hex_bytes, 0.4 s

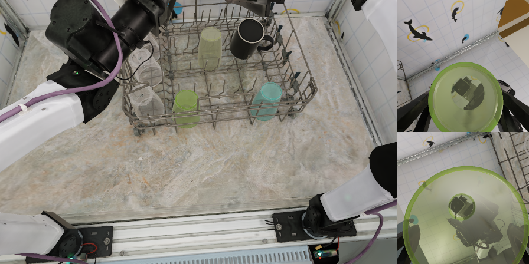R 56 255 428, -96 18 20, 10 93 -35, 96. L -38 266 422, 63 -29 72, 13 -88 -46, 66. Camera 686, 0 90 44, 100 0 0

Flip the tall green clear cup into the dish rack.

7EB89C60879C8B56B40008967B07758B178A8D094C
